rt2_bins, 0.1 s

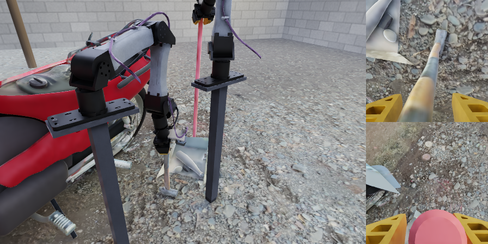R 381 -474 775, 68 -23 -70, -34 -94 -2, 39. L 144 -76 293, 8 -21 -98, -68 70 -20, 41. Camera -531 367 853, 69 -55 -47, -62 -78 0

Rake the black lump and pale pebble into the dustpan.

0 128 128 128 128 128 128 146 128 128 128 128 128 128 140
